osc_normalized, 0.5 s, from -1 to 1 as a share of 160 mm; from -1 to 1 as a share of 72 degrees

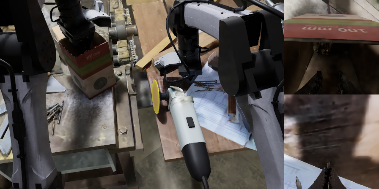R 446 -64 12, -1 -14 -99, 100 6 -2, 4. L 432 259 138, 0 0 -100, -70 -72 0, 22. Camera -83 0 567, 63 12 -77, 11 -99 -6

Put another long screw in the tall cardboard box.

[-0.033, 0.005, 0.216, 0.008, -0.019, -0.033, 1.00, 0.168, -0.157, 0.336, -0.112, -0.249, 0.054, 0.34]
